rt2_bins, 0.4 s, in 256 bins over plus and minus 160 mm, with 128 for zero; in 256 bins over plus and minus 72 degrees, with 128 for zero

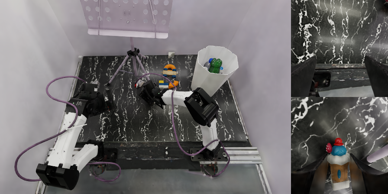R 367 23 29, 56 38 -74, 75 -62 25, 38. L 201 246 189, 53 -14 -84, 19 -94 28, 92. Camera -182 25 950, 51 2 -86, 0 -100 -2

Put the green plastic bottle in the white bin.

0 116 112 125 128 130 164 167 128 128 128 128 128 128 0
